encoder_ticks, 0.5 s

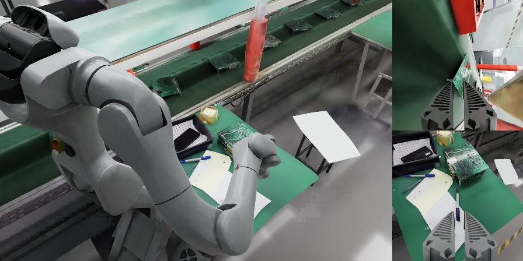R joints -106 -47 2 -118 -5 -58 49, 381 -344 87, 30 18 -94, 66 -75 6, 29. L joints 80 -5 -4 -55 -92 -13 -4, 634 300 30, 85 24 -47, 45 13 88, 32. Camera -266 -536 1046, 57 38 -73, 56 -83 0
841,1517,2072,709,1994,1384,2600,29,2961,1988,2000,1418,1007,1896,2005,32

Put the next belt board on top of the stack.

841,1517,2072,709,1994,1384,2600,30,2979,2022,1981,1396,988,1934,2016,32
